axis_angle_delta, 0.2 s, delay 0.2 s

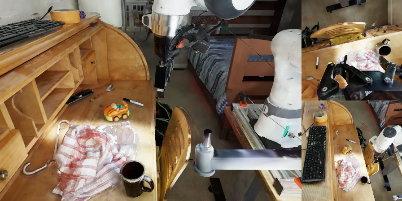R 455 129 281, 4 -12 -99, 21 97 -11, 88. Camera 469 652 532, 4 -87 -48, -100 -5 0

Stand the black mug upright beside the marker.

position: 7.5 10.0 -11.0; rotation: 0.38 0.06 -0.92 11.7
